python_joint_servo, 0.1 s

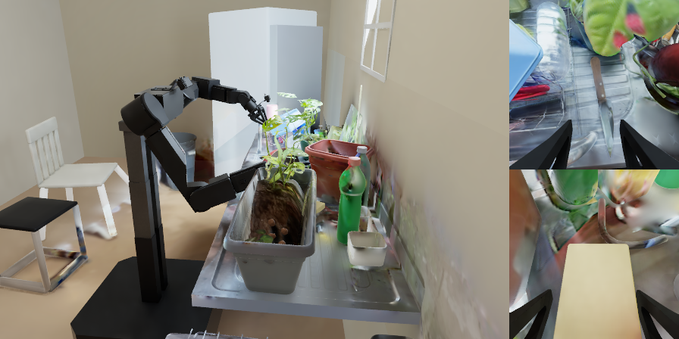R joints -32 0 18 -77 6 -45 62, 593 -207 14, 70 -36 -62, -48 -88 -3, 85. L joints 41 -88 -45 124 88 31 -45, 389 401 172, 66 -5 -75, -7 -100 1, 48. Camera 545 -1481 608, -10 93 -34, 99 11 0
right.servo_j([-0.558, 0.003, 0.313, -1.340, 0.099, -0.790, 1.078])
right.gripper.move(0.085)
left.servo_j([0.712, -1.529, -0.791, 2.157, 1.535, 0.536, -0.786])
left.gripper.move(0.048)

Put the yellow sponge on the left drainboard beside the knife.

right.servo_j([-0.569, 0.011, 0.311, -1.324, 0.096, -0.781, 1.078])
right.gripper.move(0.079)
